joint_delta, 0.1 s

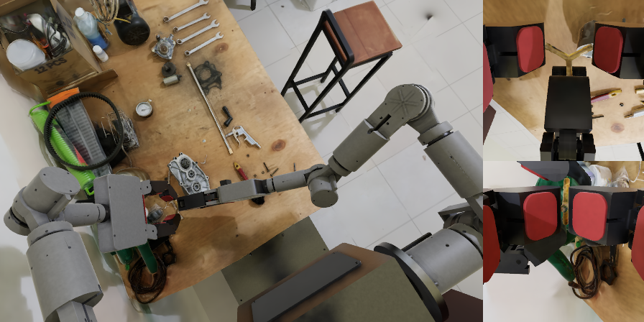R joints -8 88 135 101 136 39 -137, 401 199 158, 29 89 -34, -11 -32 -94, 2. L joints -57 101 100 -78 147 81 -59, 405 224 152, -12 -32 -94, 94 -35 0, 25. Camera 292 40 1056, 15 -9 -98, -49 -87 1

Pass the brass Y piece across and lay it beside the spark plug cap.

R499502503495499495503498 L499500498497498501501491
